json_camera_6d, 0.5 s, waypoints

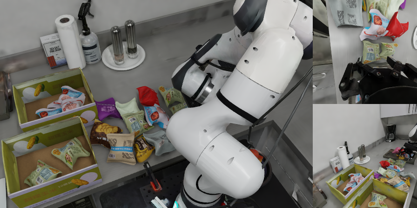R 139 2 1315, -28 41 87, -39 -87 29, 88. Camera 1103, -1 -65 -76
{"arm": {"position": [0.139, 0.002, 1.315], "rotation": [-0.879, 0.255, -0.403, -0.388, -0.874, 0.294], "gripper": 0.088}}

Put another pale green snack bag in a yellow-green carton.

{"arm": {"position": [0.139, 0.009, 1.327], "rotation": [-0.879, 0.254, -0.403, -0.387, -0.874, 0.294], "gripper": 0.088}}
